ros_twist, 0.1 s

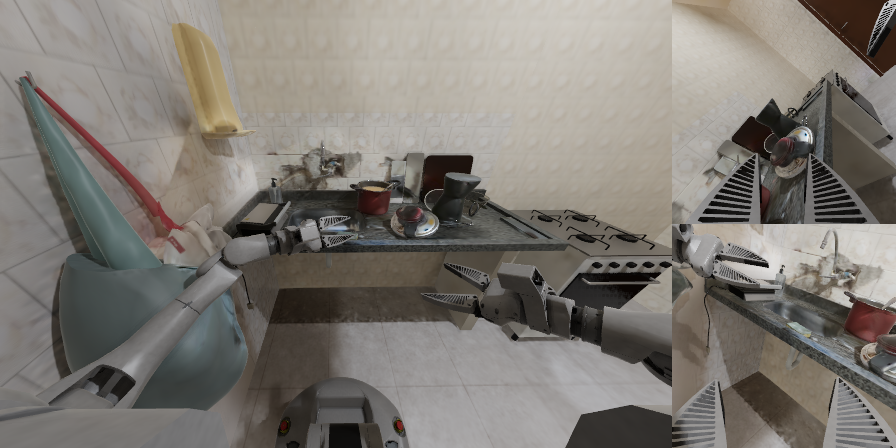R 264 -260 146, 74 55 -39, 65 -72 22, 119. L 438 -16 217, 49 -87 -7, -57 -26 -78, 50. Base. Camera -112 27 548, 87 0 -50, 0 -100 0

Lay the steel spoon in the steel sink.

right_twist: {linear: {x: 0.000, y: 0.000, z: 0.000}, angular: {x: 0.00, y: 0.00, z: 0.00}}
right_gripper: {position: 0.119}
left_twist: {linear: {x: 0.000, y: 0.000, z: 0.000}, angular: {x: 0.00, y: 0.00, z: 0.00}}
left_gripper: {position: 0.050}
cmd_vel: {linear: {x: 0.042, y: -0.019}, angular: {z: 0.00}}
